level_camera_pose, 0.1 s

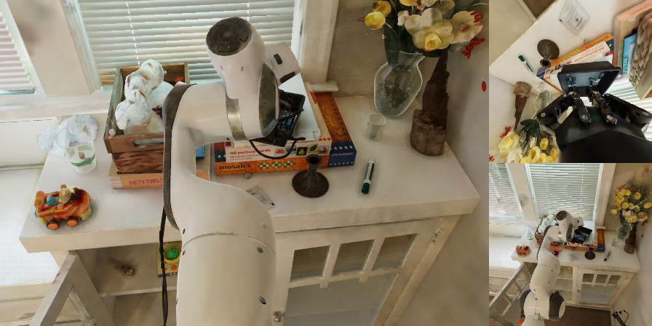R 51 563 730, 22 81 54, -92 -1 38, 26. Camera 1170, 0 71 71, 100 0 0
R513641433522581554408499538026

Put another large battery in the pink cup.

R514639436523579556406503534027
